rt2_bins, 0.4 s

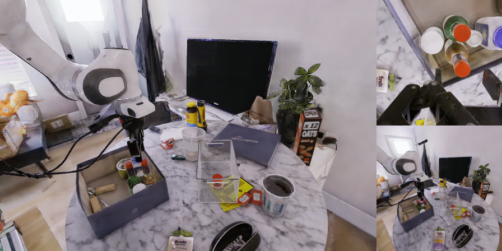R 451 50 214, -2 0 -100, 71 71 -2, 57. Camera 179 -436 601, 65 59 -48, 64 -76 -7

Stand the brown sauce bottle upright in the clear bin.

0 128 128 128 128 127 128 91
